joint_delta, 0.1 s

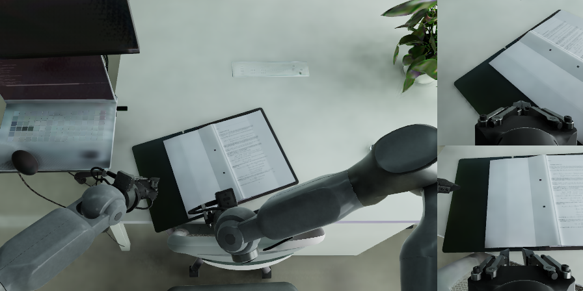R joints 28 76 -98 107 140 10 53, 428 52 106, 43 17 -88, 31 -95 -4, 24. L joints 13 -29 50 -96 -72 27 -11, 533 220 90, 57 -30 -76, -47 -88 0, 0. Camera 114 52 1095, 47 -2 -88, -4 -100 0

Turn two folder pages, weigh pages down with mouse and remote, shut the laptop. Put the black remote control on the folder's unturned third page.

R510481495511496493494501 L496503498497490503492513
